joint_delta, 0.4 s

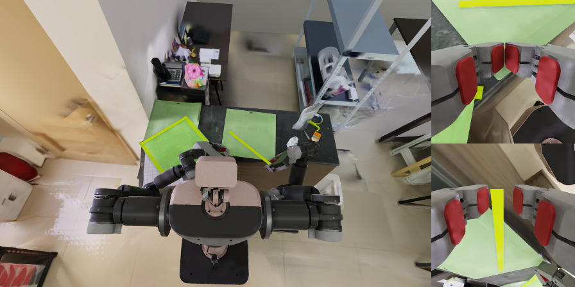R joints -69 107 -106 129 -2 -137 -28, 387 -319 6, 23 23 -95, -71 71 0, 40. L joints -102 -112 157 -93 13 79 -22, 475 -55 15, 47 -48 -74, -73 -68 -2, 11. Camera -191 1 1250, 50 1 -87, 2 -100 1

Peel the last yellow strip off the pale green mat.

R486508483512481500510499 L500500500500500500500499
